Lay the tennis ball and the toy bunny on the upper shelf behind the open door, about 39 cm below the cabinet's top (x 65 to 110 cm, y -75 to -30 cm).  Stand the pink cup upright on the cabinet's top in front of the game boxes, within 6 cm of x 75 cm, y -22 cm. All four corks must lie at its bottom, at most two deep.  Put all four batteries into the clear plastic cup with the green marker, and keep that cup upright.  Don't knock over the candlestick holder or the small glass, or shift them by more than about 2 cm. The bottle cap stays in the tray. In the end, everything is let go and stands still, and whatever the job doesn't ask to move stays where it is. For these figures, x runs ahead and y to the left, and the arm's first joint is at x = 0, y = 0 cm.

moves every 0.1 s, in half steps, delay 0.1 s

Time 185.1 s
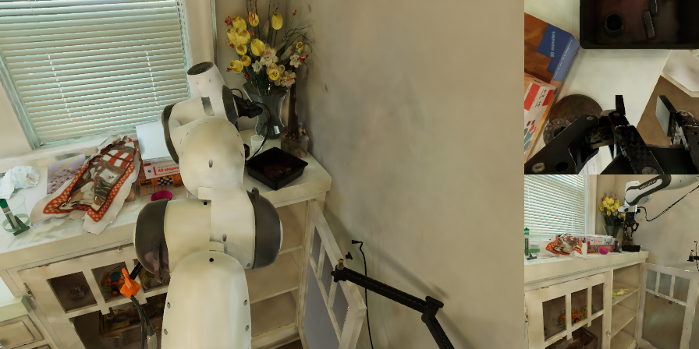C535 R494648480523594527569504428036e482593342

R565504543506496503500e523542528
R504500535506494503500
R477498528506494503500
R475498521505494504500
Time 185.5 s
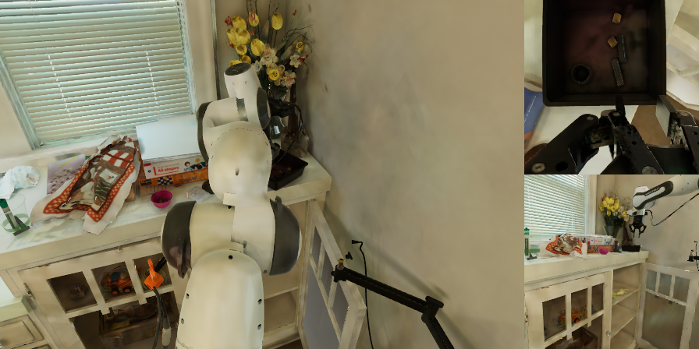C535 R504649483523593528569505428036e488597345

R482498520504496502500
R488500519504496502500
R490502515
R494502510
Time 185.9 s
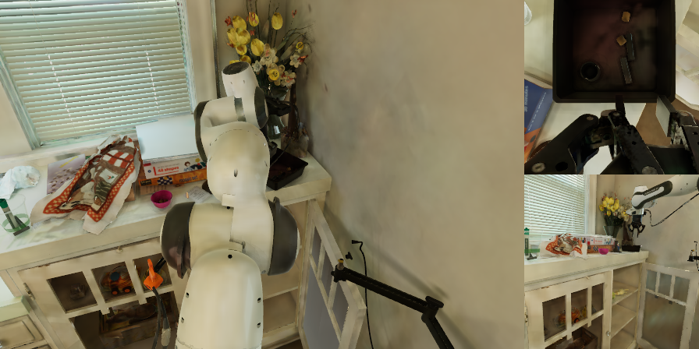C535 R502649485521593529570507429036e487598346

R500502507
R502498503
R504498502
hold
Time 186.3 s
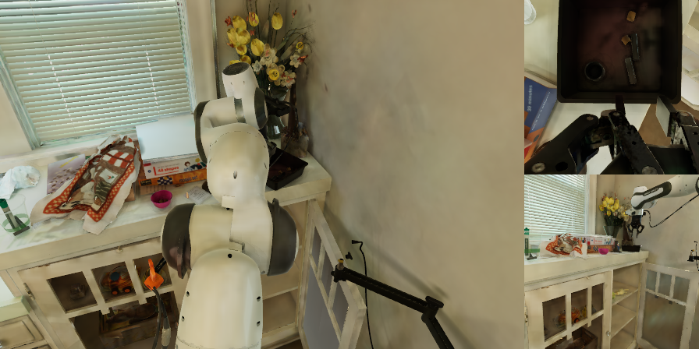C535 R502649486521593530570507429036e487599346

hold
hold
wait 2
R516512516506496490493
R531522533511492480493
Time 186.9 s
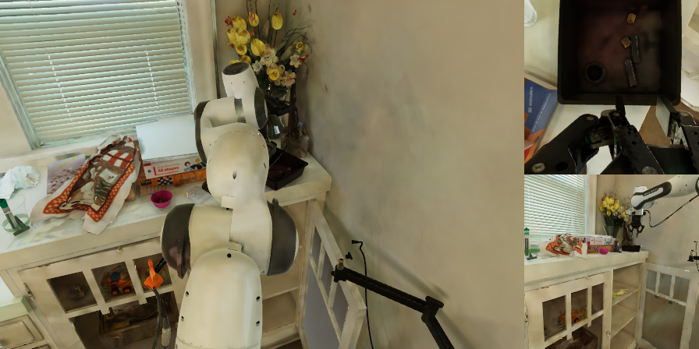C535 R502649487521593531571508430036e487600347

R549534548515488466493
R558546556515486459500
R544538539511490468500
R546536543511490468500
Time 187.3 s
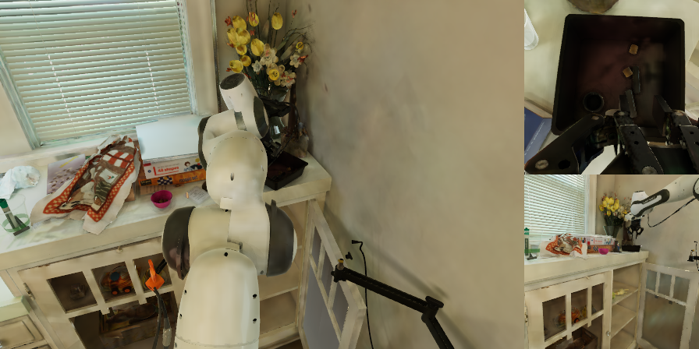C535 R509654495533585540576502435029e486603348

R551530547514488464500
R542520536512492472500
R546526543514490469500
R550528550517490465500
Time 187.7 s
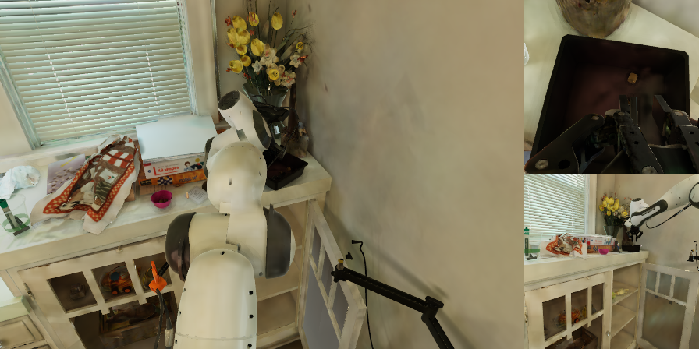C535 R515658501542577548579494440029e486608351

R542522540513494471500
R541536543515494475500
R543544549515494475500
R537536543515496478500
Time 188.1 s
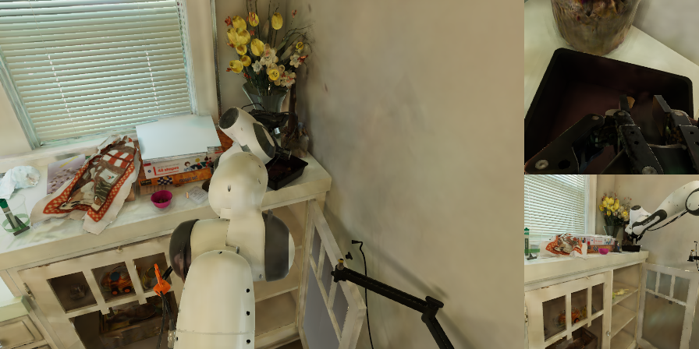C535 R521663507550567555581485444029e487615353

R530548536513498486500
R524556530509500492500
R517540520509502495500
R515520514507504496500
